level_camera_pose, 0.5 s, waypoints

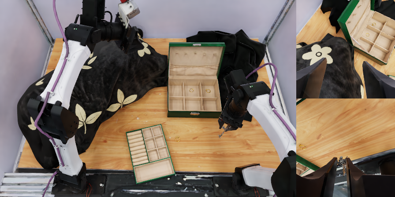R 262 825 339, 2 99 13, 87 5 -50, 18. L -55 622 592, 82 42 39, 44 -1 -90, 61. Camera 952, -3 87 49, 100 3 0
R566706335502599513587505450018 L486656398582542539544499410061

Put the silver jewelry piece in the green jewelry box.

R554696353504599516597500475000 L486656398582542539544499410060
